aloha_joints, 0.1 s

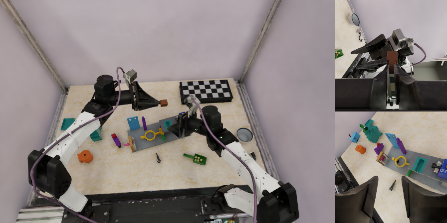R joints 21 64 48 -6 -29 13, 292 -96 251, 57 75 -33, 63 -66 -41, 50. L joints -25 95 84 2 55 -72, 332 -22 375, 16 -98 -9, -14 -12 98, 12. Camera -131 -43 983, 56 -3 -83, -6 -100 0
[-0.435, 1.659, 1.474, 0.027, 0.967, -1.264, 0.13, 0.374, 1.109, 0.846, -0.112, -0.506, 0.231, 0.55]

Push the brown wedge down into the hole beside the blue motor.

[-0.383, 1.648, 1.409, -0.141, 1.087, -1.297, 0.00, 0.391, 1.069, 0.738, 0.081, -0.567, 0.043, 0.56]
